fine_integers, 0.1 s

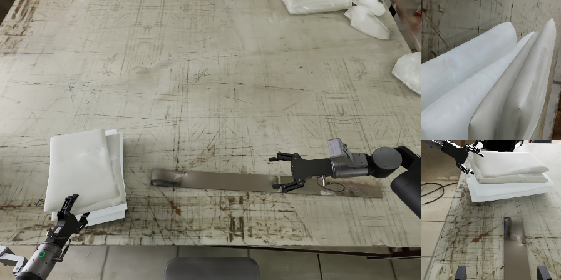R 394 -173 254, 1 95 -30, 100 0 1, 69. L 328 401 132, 88 -8 -48, 48 12 87, 69. Camera 157 5 884, 47 0 -88, 0 -100 0
39363,-17324,25387,-14304,-14306,-10571,6943,32781,40098,13199,14748,15893,7852,6938

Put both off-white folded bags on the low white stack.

39374,-17307,25390,-14316,-14302,-10568,7026,31481,39803,13089,14748,15936,7845,7006
